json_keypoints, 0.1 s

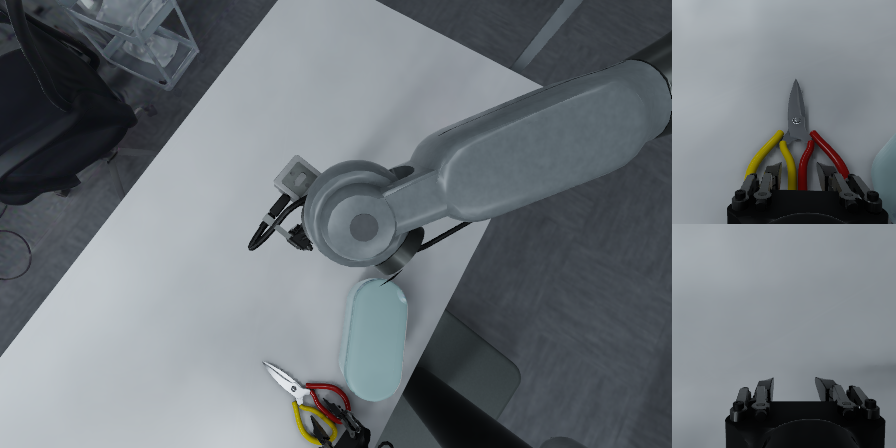R 551 -111 179, 29 2 -96, 7 -100 0, 50. L 304 146 14, 69 2 -73, 3 -100 0, 42. Camera 436 -37 762, 12 -18 -98, -77 -63 2
{"right": {"points": [515.9, -113.0, 293.5, 548.5, -76.2, 178.7, 553.0, -145.6, 178.8]}, "left": {"points": [221.8, 144.0, 101.4, 305.1, 115.2, 14.3, 303.3, 176.8, 14.0]}}

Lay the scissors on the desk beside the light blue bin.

{"right": {"points": [515.9, -112.8, 293.5, 548.4, -75.7, 178.6, 553.1, -145.8, 178.8]}, "left": {"points": [216.7, 144.9, 133.8, 300.1, 115.2, 46.6, 298.0, 179.2, 46.3]}}
